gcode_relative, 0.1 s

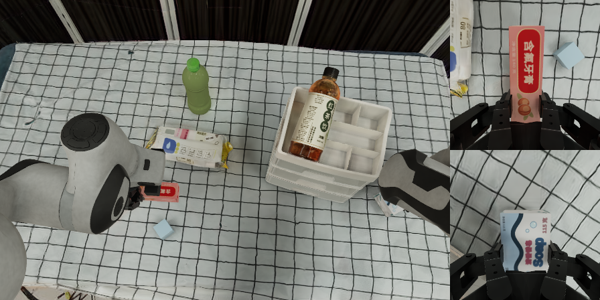R 504 -410 70, 0 0 -100, -86 -50 0, 51. L 454 221 104, 0 0 -100, -100 -3 0, 31. Camera 271 -2 871, 36 4 -93, 10 -100 0

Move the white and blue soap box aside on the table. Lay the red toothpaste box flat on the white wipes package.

T1 G91 G1 X-9.5 Y-2.5 Z0.4 A0.1 B-0.2 C-6.2 S10.9
T2 G91 G1 X19.0 Y-14.0 Z7.1 A0.0 B0.0 C0.0 S0.1
